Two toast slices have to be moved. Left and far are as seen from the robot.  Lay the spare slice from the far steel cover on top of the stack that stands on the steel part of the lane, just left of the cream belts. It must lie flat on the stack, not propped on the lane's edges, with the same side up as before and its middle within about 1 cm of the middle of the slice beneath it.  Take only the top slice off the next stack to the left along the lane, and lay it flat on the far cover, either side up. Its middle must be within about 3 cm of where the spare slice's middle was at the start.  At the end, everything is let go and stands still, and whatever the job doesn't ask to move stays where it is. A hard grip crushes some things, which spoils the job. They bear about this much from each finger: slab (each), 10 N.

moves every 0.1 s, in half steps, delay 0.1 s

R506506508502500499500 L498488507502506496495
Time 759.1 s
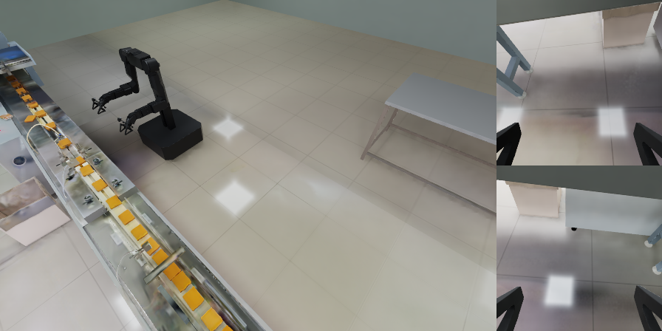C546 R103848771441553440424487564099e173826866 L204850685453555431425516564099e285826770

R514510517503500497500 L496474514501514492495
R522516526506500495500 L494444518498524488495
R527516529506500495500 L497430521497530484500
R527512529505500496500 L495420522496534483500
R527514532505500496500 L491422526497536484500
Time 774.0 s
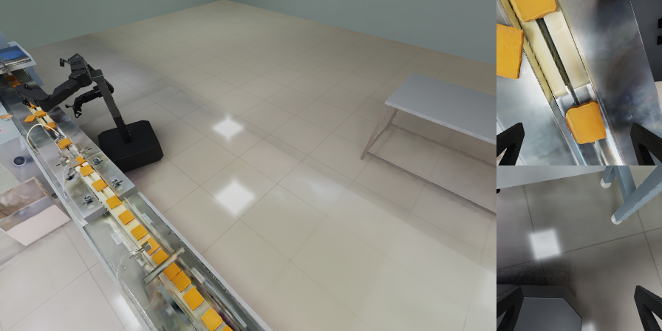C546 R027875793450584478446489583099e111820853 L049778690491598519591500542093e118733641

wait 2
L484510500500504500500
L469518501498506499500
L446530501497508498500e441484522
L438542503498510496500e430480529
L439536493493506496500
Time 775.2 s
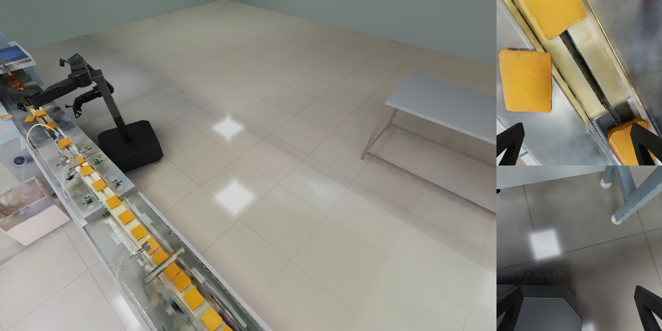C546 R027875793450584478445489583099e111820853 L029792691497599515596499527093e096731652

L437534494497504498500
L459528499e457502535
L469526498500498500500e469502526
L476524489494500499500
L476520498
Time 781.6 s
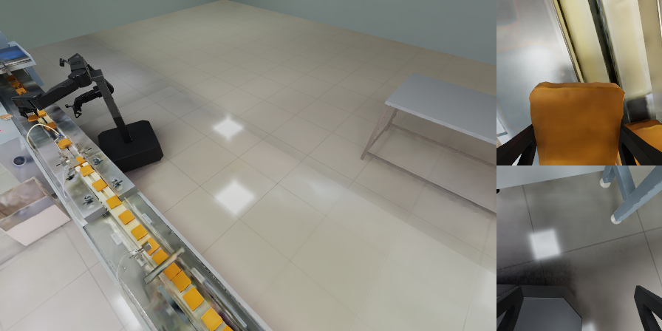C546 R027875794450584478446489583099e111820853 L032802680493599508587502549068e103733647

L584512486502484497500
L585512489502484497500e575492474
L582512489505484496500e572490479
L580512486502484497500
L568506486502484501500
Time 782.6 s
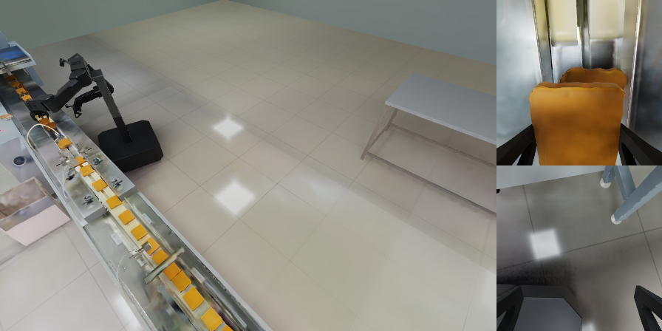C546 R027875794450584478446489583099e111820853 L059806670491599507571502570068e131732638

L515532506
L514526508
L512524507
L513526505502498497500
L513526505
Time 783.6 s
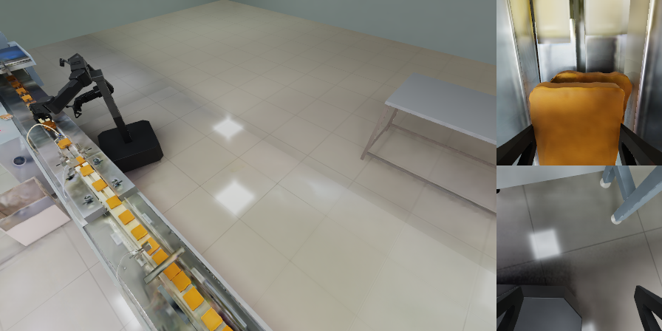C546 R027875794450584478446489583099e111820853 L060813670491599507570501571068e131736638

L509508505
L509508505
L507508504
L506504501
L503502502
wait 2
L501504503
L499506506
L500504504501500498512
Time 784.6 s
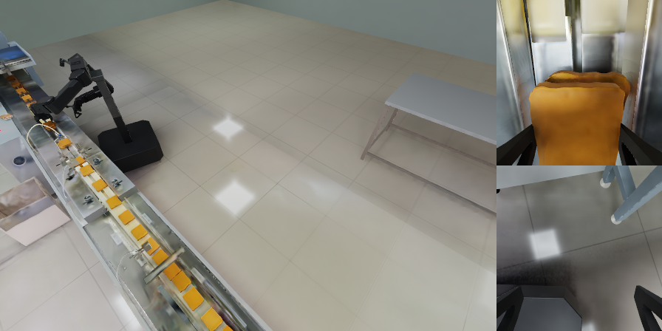C546 R027875794450584478446489583099e111820853 L061814670492599508570500571068e131736638

L500502504501502498512
L496500502500502500508
L496500502
L496500502
L496500502
L496488502
L497476501
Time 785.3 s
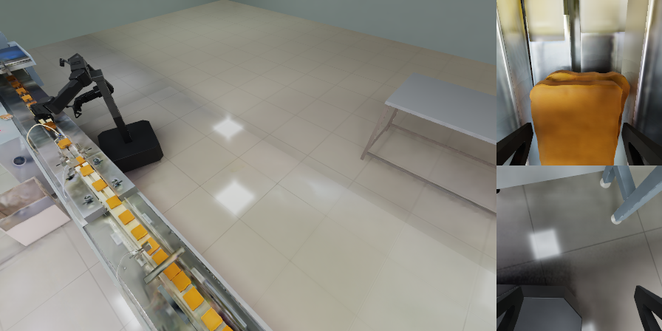C546 R027875794450584478446489583099e111820853 L062815671493599508570499572078e131736638

L498448499
L500420496497500501500
L521434471491498499500
L540462454487498495500
L556482447488496489500
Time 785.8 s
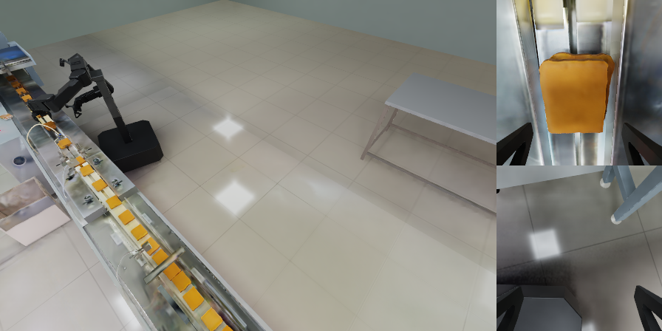C546 R027875794450584478446489583099e111820853 L065804668497600504570499571078e134731638

L538490466492498493500
L535490467491496495500
L546494460488498489500e526472503
L558496448486496488500e532468504
L540492458489496491500
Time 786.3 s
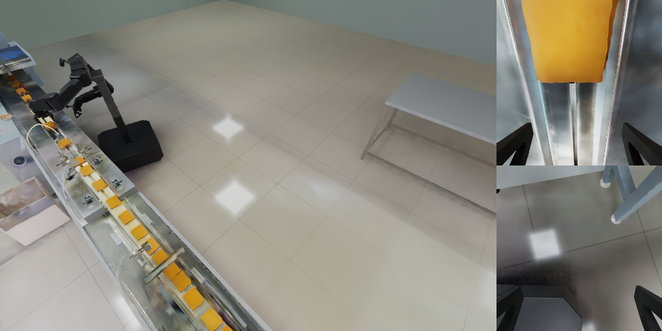C546 R027875794450584478446489583099e111820853 L077804658507600496569498573078e142728638

L542496459489496491500
L549498454488498489500
L558496443486496488500
L540496458489494491500e523480504
L536496456490494494500e523480504
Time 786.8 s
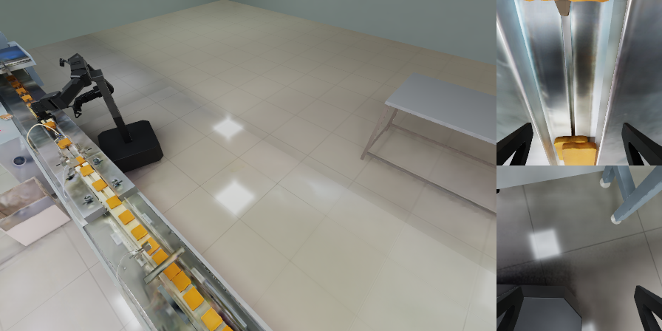C546 R027875794450584478446489583099e111820853 L089804648518597486568497573078e149725638

L544494447488498493500
L557500440491494492500
L545500454493492496500
L537496455494494499500
L545498450
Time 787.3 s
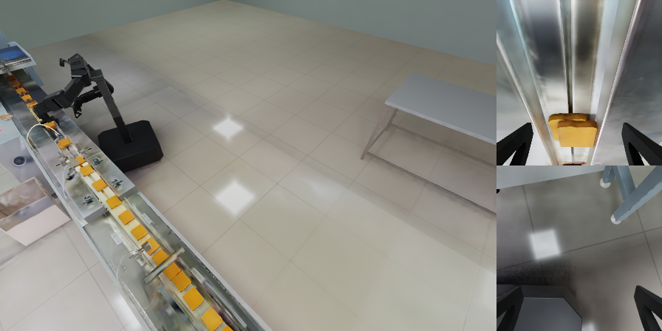C546 R027875794450584478446489583099e111820853 L100804639525595480568498574078e156724639

L558500439496492500500
L544500451496492500500
L535502458497494501500
L533504459
L539504456497494501500
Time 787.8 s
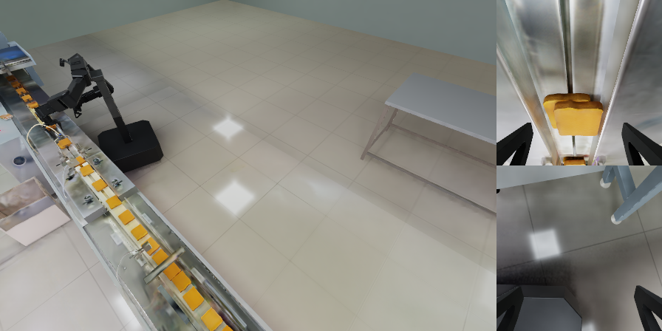C546 R027875794450584478446489583099e111820853 L110805629526594478568499573078e164725641

L535504463499494502500
L526502471
L516500479
L512506484
L508510486
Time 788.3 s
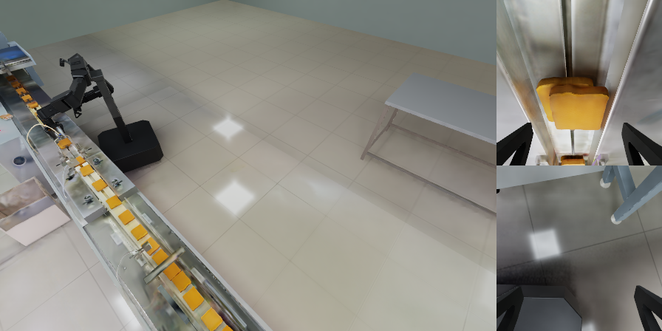C546 R027875794450584478446489583099e111820853 L116807623526594478567499574078e169725642

L512512486
L514514487
L514514487
L516514488
L515512490
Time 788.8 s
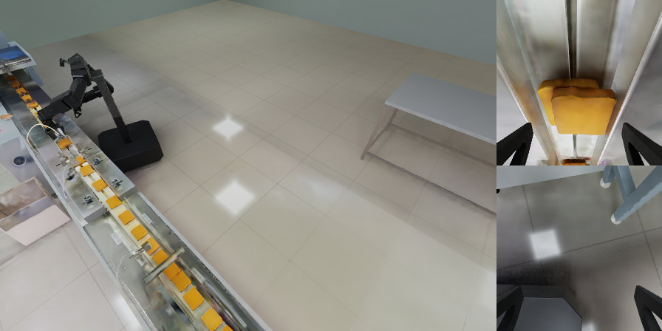C546 R027875794450584478446489583099e111820853 L116809621525594478567500574078e168726642

L511506493
L508502493
L508502493
L507502495
L508502493
L507502495
L504502498
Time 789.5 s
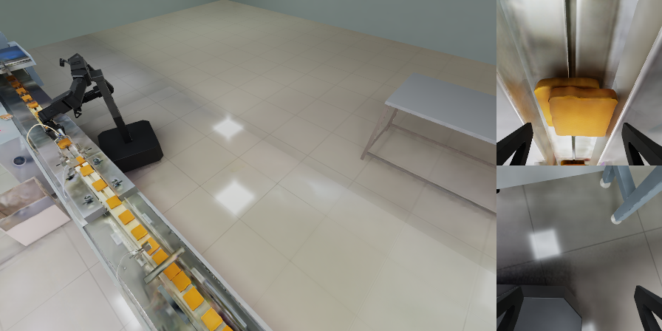C546 R027875794450584478446489583099e111820853 L118810620525594478566500575078e169726642

hold
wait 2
L490502510498500499495
L480506523498500499495
L475512536503504499495
L472514541504506500495
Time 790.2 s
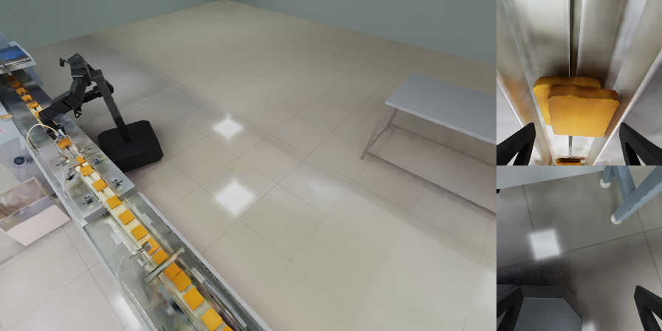C546 R027875794450584478446489583099e111820853 L118811621526594477563501577073e169726642

L476518537502506501495
L486522536503508499495
L492528534503508499495
L498536536505506499495e493518496
L502540529508506498495e491520495
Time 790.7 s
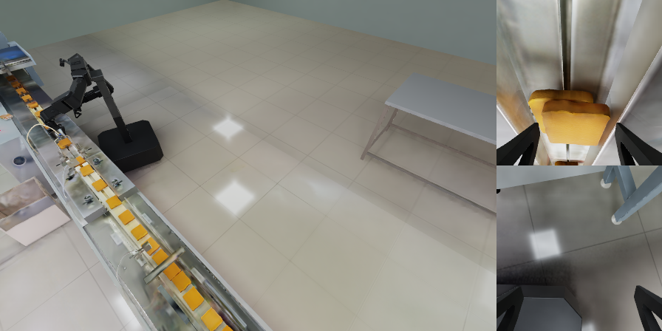C546 R027875793450584478445489583099e110820853 L117813624526593475564502577065e168727641

L500500500500500500495 B500500500
L500500500500500500495 B500500500
L497504512502502501495
L497500512501502498495
L494498510502502501495
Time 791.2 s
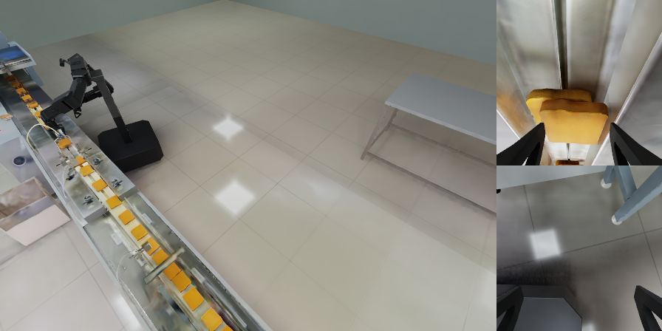C546 R027875793450584478445489583099e110820852 L117813624526593474565503576055e168727641

L495498509502502501495
L495498509502502501495
L495498509502502501495
L495498509502502501495
L496498507502502501495
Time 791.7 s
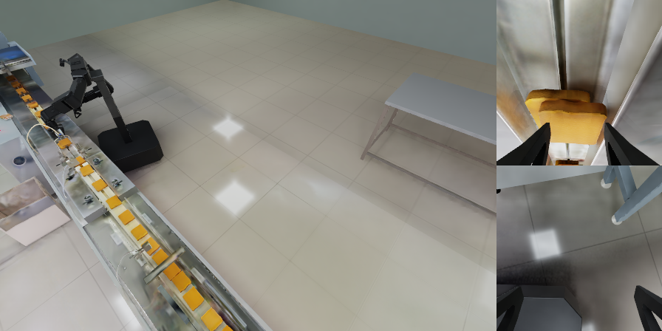C546 R027875793450584478445489583099e110820852 L117812625526593475565502576046e168727641

L497500505502500501495
L497500501499500502495
L499500502500500500495
L500500500500500500495
L498500499500500500495
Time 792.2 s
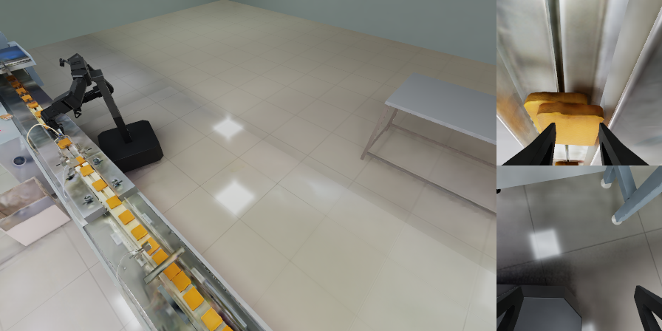C546 R027875793450584478445489583099e110820852 L117813626526593475565502576036e168727641

L499500497500500500495
L498500499500500500495
L499500497498500499495
L498500499500500500495
L500500500500500500495
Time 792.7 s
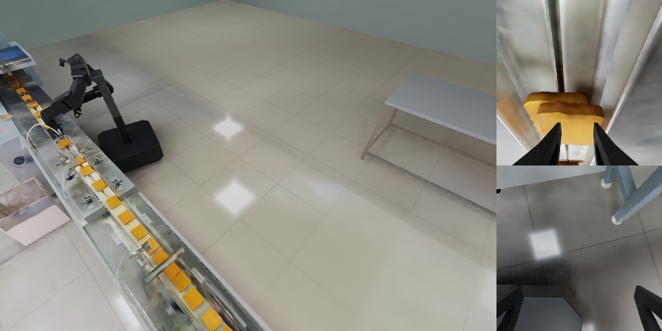C546 R027875793450584478445489583099e110820852 L117812626526593475565502576027e168727641

L498500499499500502495
L500500500500500500495
L500500500500500500495
hold
hold
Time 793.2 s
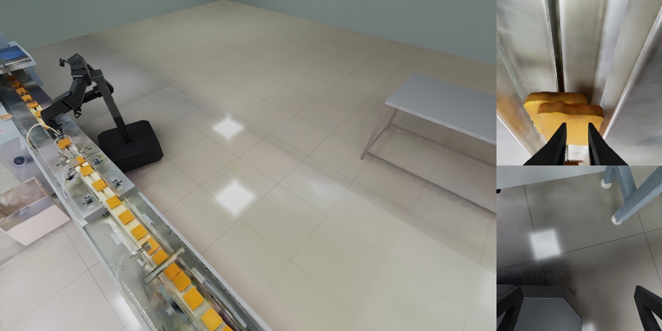C546 R027875793450584478445489583099e110820852 L117812626526593475565502576018e168727641

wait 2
L493504508
L487508515
L488516521
L491522523
L496526519502506497500
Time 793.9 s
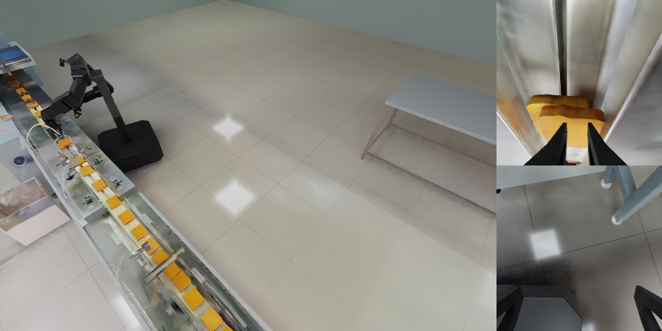C546 R027875793450584478445489583099e110820852 L116813626525593475563504577018e168727641

L498526511
L499522502e493516496
L500516496e495516497
L493508484
L489498475
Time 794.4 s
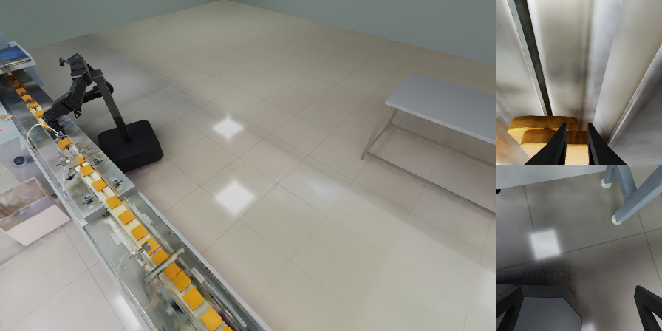C546 R027875793450584478445489583099e110820852 L117819628527593476565501576018e166729640

L488496477
L484498479
L483498478
L483496478
L485496482
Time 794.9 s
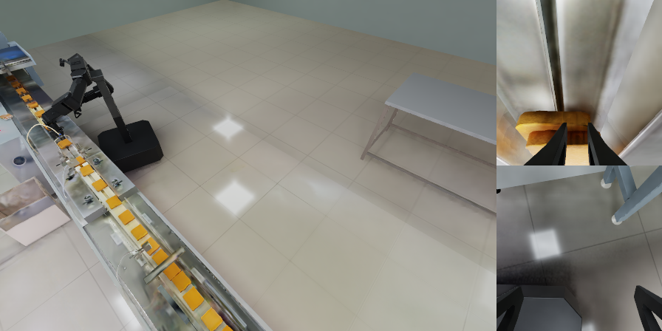C546 R027875793450584478445489583099e110820852 L117819624527593476565500576018e166729640

L486496488
L485496494
L484494495
L484496495
L489496496
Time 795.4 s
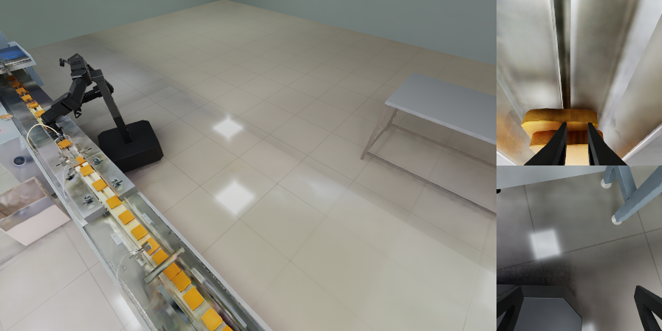C546 R027875793450584478445489583099e110820852 L116819623527593476565501576018e165729640

L495498497
hold
hold
L498480499494496494540
L501460498489494487540
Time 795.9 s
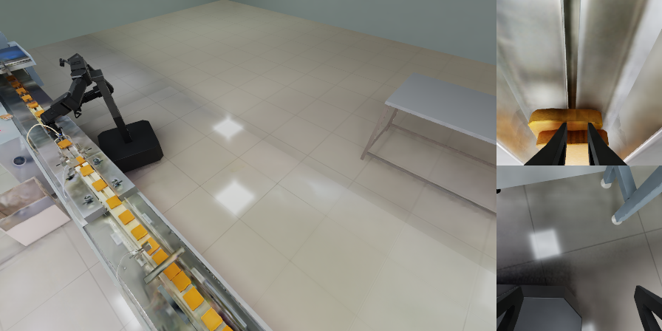C546 R027875793450584478445489583099e110820852 L116818622528593474565502576024e164729640

L505446491487494483540
L513444485484494477529
L514474487490496485517
L511506497499498495506
L517518498
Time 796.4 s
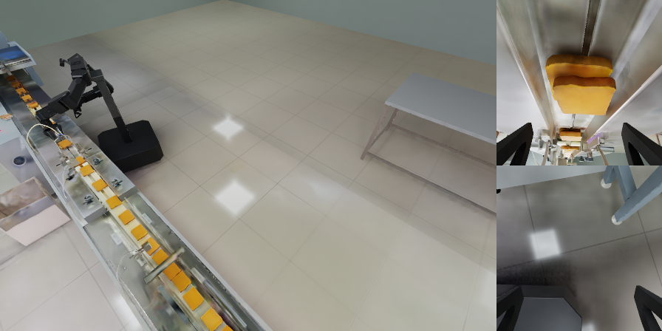C546 R027875793450584478445489583099e110820852 L117806618540585466561503579078e164727640

L519520495
L524522495501498494500
L525522496501498494500
L522520499501498494500
L518514501
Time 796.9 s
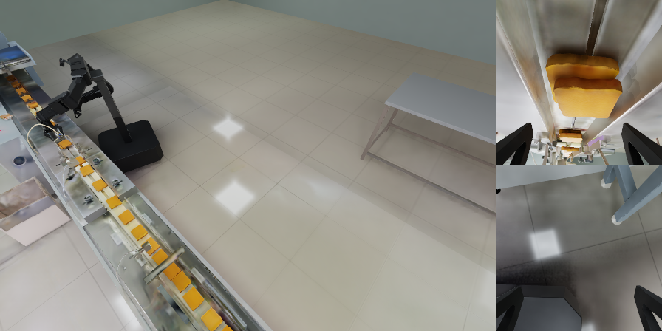C546 R027875793450584478445489583099e110820852 L118808616541584465560504580078e163727640

L517514503
L514512504
L516512505
L516512505
L511510504
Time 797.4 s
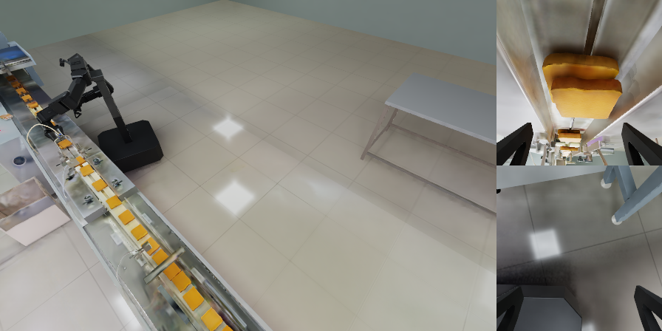C546 R027875793450584478445489583099e110820852 L119809616542584465560503580078e163727640

L508504502
L504502500
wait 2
L505506499
L508510498
L512514495
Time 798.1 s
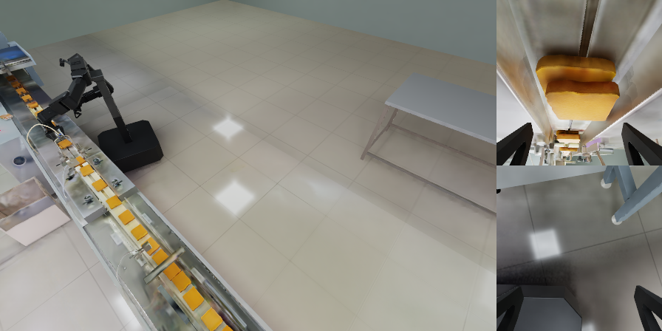C546 R027875793450584478445489583099e110820852 L120810616543584466560502580078e163727640

L516516493
L513518494
L511520497
L508520498
L504518498
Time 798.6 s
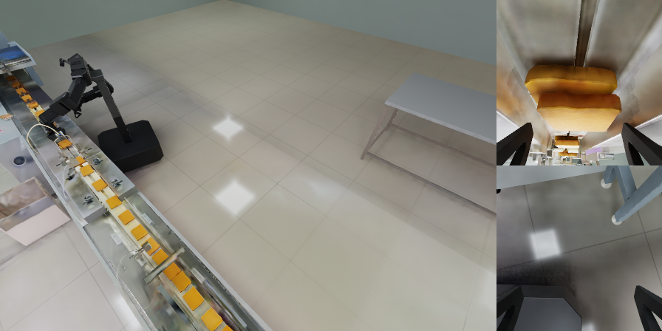C546 R027875793450584478445489583099e110820852 L122814615543584466560502580078e163729640

L502514497
L503514499
L501514503501500498495
L498514503501500498495
L498510503501500498495
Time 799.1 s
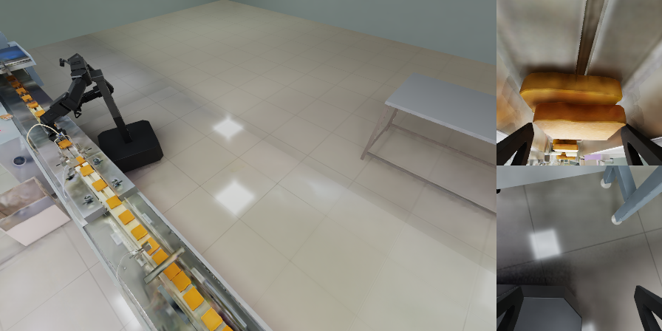C546 R027875793450584478445489583099e110820853 L123817615543584466559502581075e162729639

L496504502501502498495
L496504502501502498495
L496502500
L493502500
L493502500
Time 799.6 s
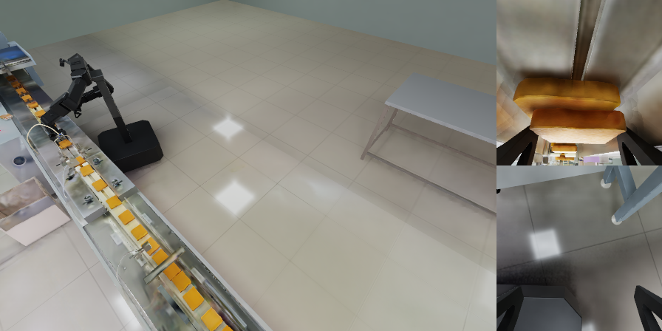C546 R027875793450584478445489583099e110820853 L123818615544583466559502581068e161730639

L496500500
L500492500
L500484500
L497472501
L495462501
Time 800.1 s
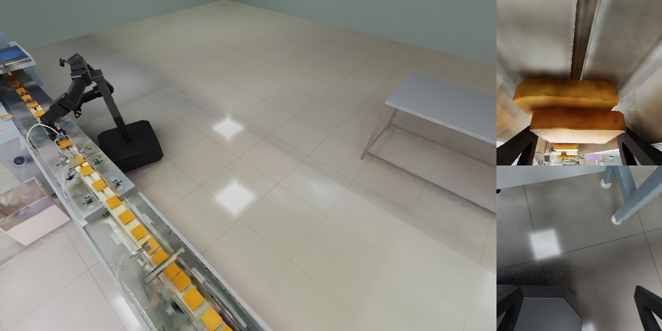C546 R027875793450584478445489583099e110820853 L123817615545583466560500580068e161729639

L486456508
L481454517500498507500
L471454527500500507500
L460454533499500506500
L475470523
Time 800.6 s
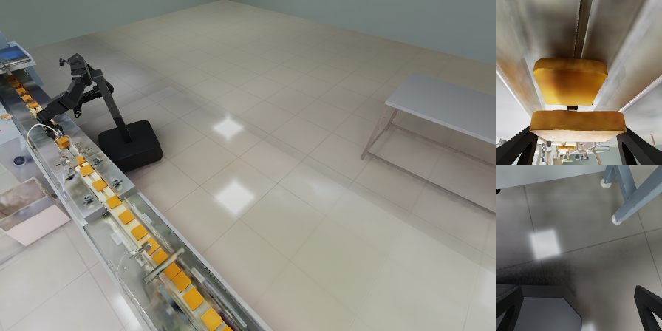C546 R027875793450584478445489583099e110820853 L119808619545583468558501582068e161726640

L483486513500508500500
L498500508
L501500505
L500498504
L500498504
L500500504
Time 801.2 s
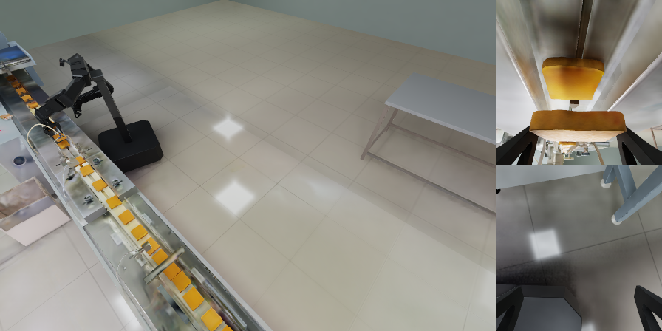C546 R027875793450584478445489583099e110820853 L116805620544583466559502580068e159722640

hold
hold
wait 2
L488498514
L474496524
L451492536
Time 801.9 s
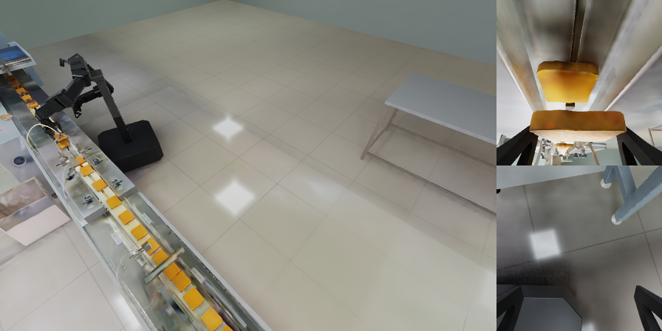C546 R027875793450584478445489583099e110820853 L116805622544584468558501581068e158722640

L435488545
L431488550498508499500
L457490530498506499500
L457494526498506499500
L449494533497504501500
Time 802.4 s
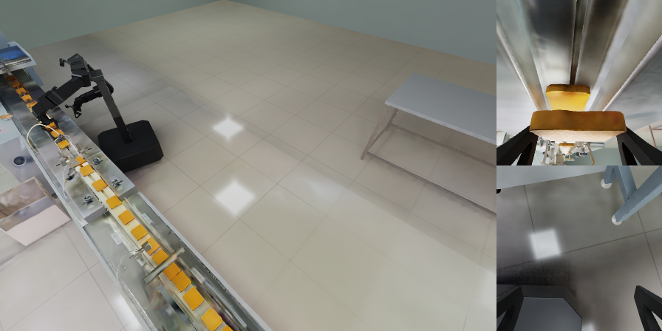C546 R027875793450584478445489583099e110820852 L104804632544584467559501581068e145717640

L431494543497510501500
L450496534498510499500
L452500530498508499500
L443502534500508500500
L428500541500512500500
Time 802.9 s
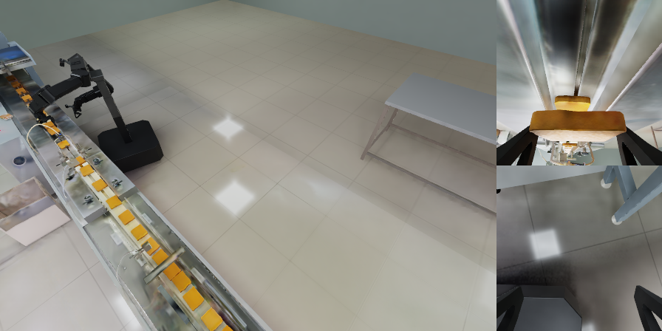C546 R027875793450584478445489583099e110820852 L093803640543583465562502579068e133715641

L443498527499508502500
L445498523499506502500
L438500527499504502500
L422498536497510501500
L439496525499508502500
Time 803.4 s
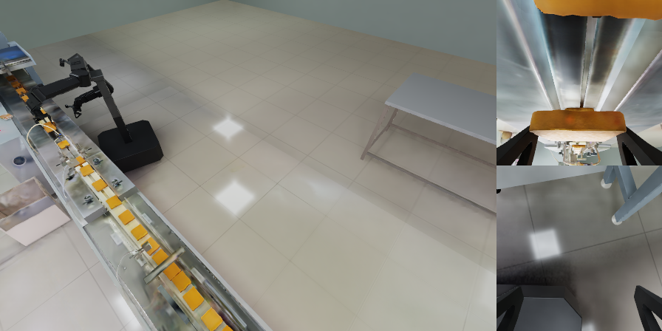C546 R027875793450584478445489583099e110820852 L082803648541583463566500575068e120714644

L442498524498506503500
L437500528499504502500
L421500540499508502500
L438498527498508503500
L445498523498504503500
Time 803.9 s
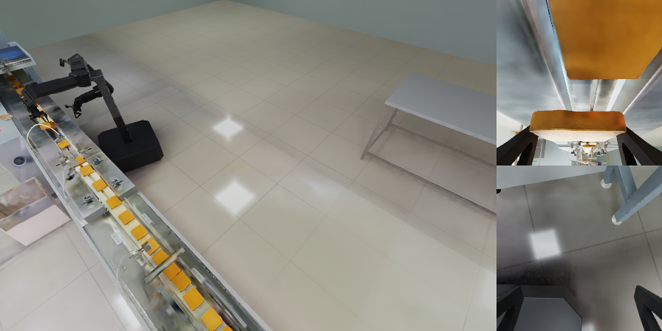C546 R027875793450584478445489583099e110820852 L067803657538583460572500570068e104714650

L437502528499504502500
L420500542499510502500
L441498530499508502500
L444498525498504503500
L436500530501504503500
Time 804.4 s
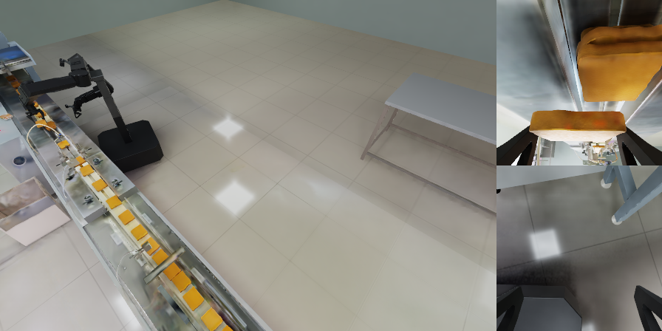C546 R027875793450584478445489583099e110820852 L055803664536583458575501566068e092714657

L420500542501508503500
L440500532498506503500
L443498527498504503500
L436500530501506503500
L420500542499508502500
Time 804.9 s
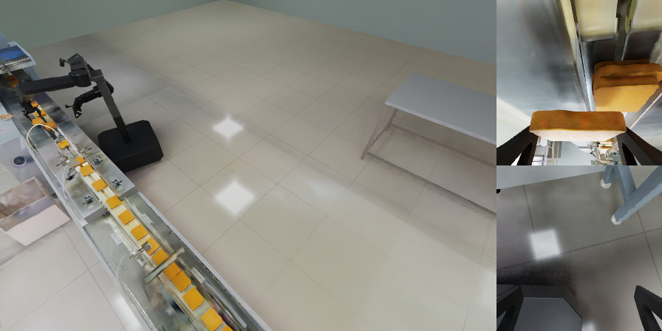C546 R027875793450584478445489583099e110820853 L042803671534583456579501562068e083715665

L441500535
L442498529498504503500
L440500528499504502500
L425502538498506503500
L445502531
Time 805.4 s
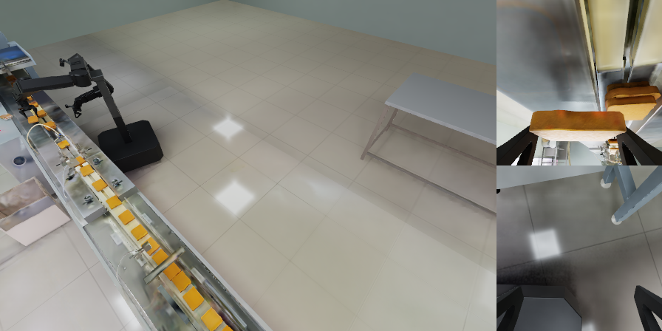C546 R027875793450584478445489583099e110820853 L028802679531584455582501557068e072717677

L450504527499502502500
L440502528500504500500
L424502537496506502500
L446502529496504502500
L450508522498502503500
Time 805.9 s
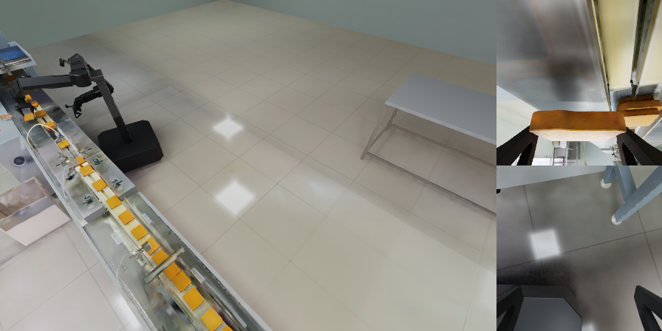C546 R027875793450584478445489583099e110820853 L015802688528584453586500551068e063720691

L444514521499502502500
L445516528498502503500
L463524520495502504500
L482532503
L491532492
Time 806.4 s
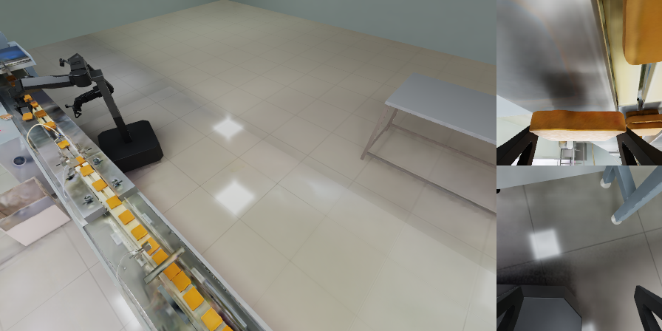C546 R027875793450584478446489583099e111820853 L006806695526584452588500548068e057727703

L495526497
L493514505e498522499
L493508505e499518497
L495512513506498501500
L496506502
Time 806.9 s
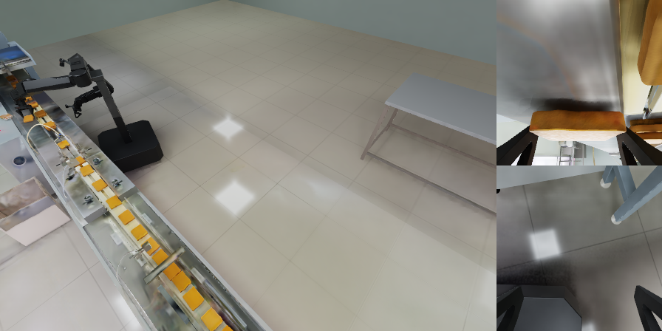C546 R027875793450584478446489583099e111820853 L006811693526583451588501548068e056732703

L496500500501498503524
L495500501501500503524
L496500502502500501515
L496498500
L496500502
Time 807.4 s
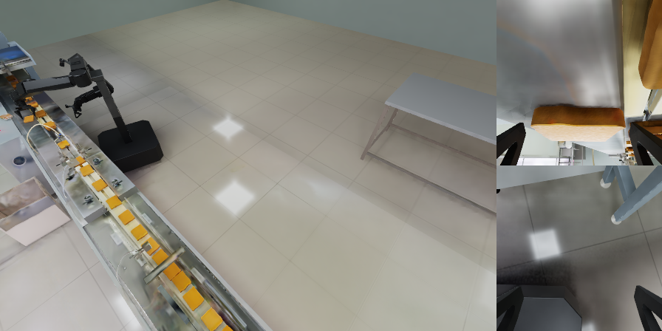C546 R027875793450584478446489583099e111820853 L005812693526583452587501549091e056733703

hold
hold
L499490502
L499476502
L500452500
L500430496
